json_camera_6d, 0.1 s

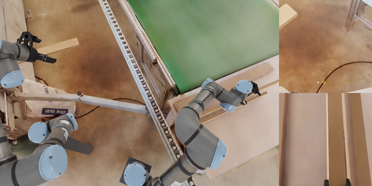R 692 40 1159, 40 25 88, 39 82 -41, 20. L -505 -194 917, 18 -6 98, 93 33 -15, 88. Camera 1187, 0 -41 -91
{"right": {"position": [0.692, 0.040, 1.159], "rotation": [0.829, -0.509, -0.233, 0.390, 0.824, -0.411], "gripper": 0.020}, "left": {"position": [-0.505, -0.194, 0.917], "rotation": [0.313, -0.942, -0.118, 0.932, 0.329, -0.150], "gripper": 0.088}}

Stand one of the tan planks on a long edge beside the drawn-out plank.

{"right": {"position": [0.692, 0.056, 1.193], "rotation": [0.829, -0.509, -0.231, 0.389, 0.822, -0.415], "gripper": 0.000}, "left": {"position": [-0.505, -0.194, 0.917], "rotation": [0.313, -0.942, -0.118, 0.932, 0.329, -0.150], "gripper": 0.088}}
